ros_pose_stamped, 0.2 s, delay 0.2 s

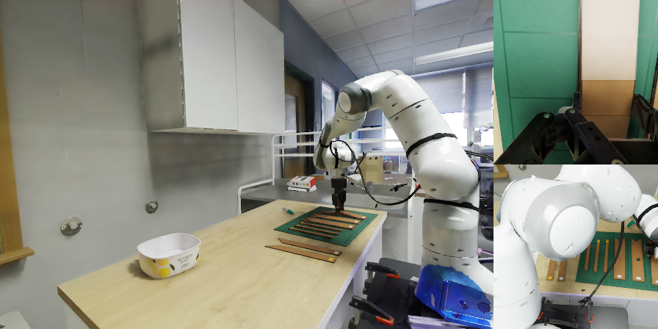R 394 -431 29, -4 2 -100, 5 100 1, 51. Camera 49 797 362, 60 -80 -7, -80 -60 -4
pose: {position: {x: 0.3938, y: -0.4310, z: 0.0288}, orientation: {x: -0.027, y: -0.999, z: -0.008, w: 0.018}}
gripper: {position: 0.0515}

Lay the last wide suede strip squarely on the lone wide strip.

pose: {position: {x: 0.4012, y: -0.4335, z: 0.0207}, orientation: {x: -0.031, y: -1.000, z: -0.001, w: 0.001}}
gripper: {position: 0.0117}
